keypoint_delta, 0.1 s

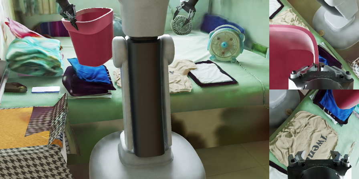R 249 324 1634, -49 86 16, -65 -48 59, 72. L -292 317 1447, 37 92 11, -46 29 -84, 4. Camera 1149, 0 42 91, 100 0 0

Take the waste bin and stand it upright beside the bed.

R486484503509502505501509484 L525500526506499497504501488
